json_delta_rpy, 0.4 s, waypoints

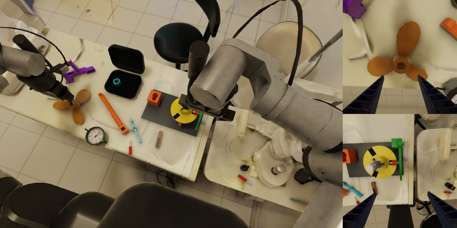R 386 -43 226, 15 -2 -99, -4 -100 1, 102. L 318 542 76, 1 3 -100, 0 -100 -3, 69. Camera 163 0 786, 32 10 -94, 31 -95 0

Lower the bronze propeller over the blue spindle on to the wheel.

{"right": {"position": {"x": -0.1, "y": -0.2, "z": 0.2}, "rotation": {"roll": 0.0, "pitch": -0.1, "yaw": 0.0}, "grip": 1.00}, "left": {"position": {"x": -0.1, "y": -1.3, "z": -45.4}, "rotation": {"roll": -0.5, "pitch": -0.6, "yaw": -0.5}, "grip": 0.65}}
